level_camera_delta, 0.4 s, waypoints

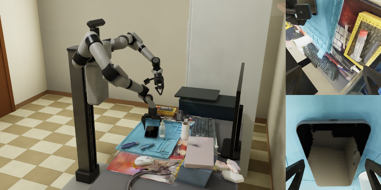R 58 819 1630, -3 97 -26, 99 0 -11, 89. L 125 678 1940, 11 70 -71, 8 71 70, 89. Camera 843, 0 34 94, 100 0 0

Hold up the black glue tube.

R502477507500500500501 L500500500500500500501
